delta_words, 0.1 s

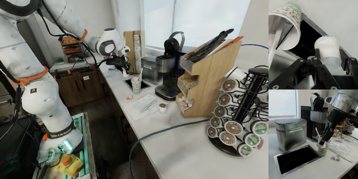R -102 312 860, 14 94 32, -92 1 40, 39. Camera 483, -4 49 87, 100 8 0

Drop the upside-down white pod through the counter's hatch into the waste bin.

R right 28 down 40 away 67 ccw 2 tipleft 1 close 39
